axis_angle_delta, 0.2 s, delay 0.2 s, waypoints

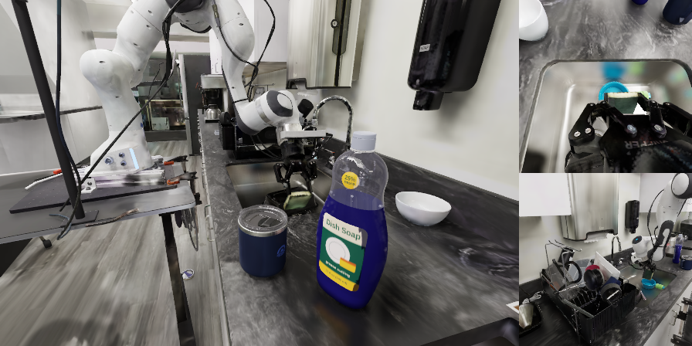R 483 -402 158, -11 -56 -82, -99 17 1, 66. Camera 89 -971 464, 39 86 -33, 91 -41 0

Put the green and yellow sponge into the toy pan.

position: -0.1 -2.9 -1.9; rotation: -0.06 -0.61 0.79 0.4; gripper: 2.6
